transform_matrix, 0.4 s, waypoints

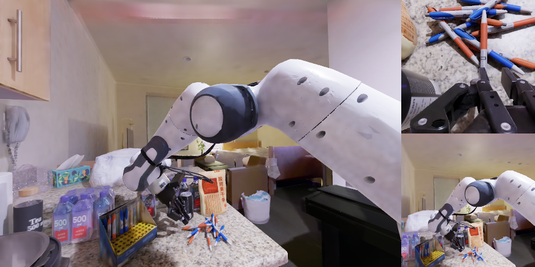R 618 -83 57, -41 -43 -80, -61 78 -11, 24. Camera 113 326 417, 70 -71 1, -71 -70 -2
matrix: -0.676 -0.612 -0.410 0.618 -0.449 0.784 -0.429 -0.083 0.584 -0.106 -0.805 0.057; gripper: 0.024

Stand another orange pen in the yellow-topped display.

matrix: -0.676 -0.606 -0.419 0.626 -0.395 0.778 -0.488 -0.085 0.622 -0.164 -0.766 0.058; gripper: 0.023
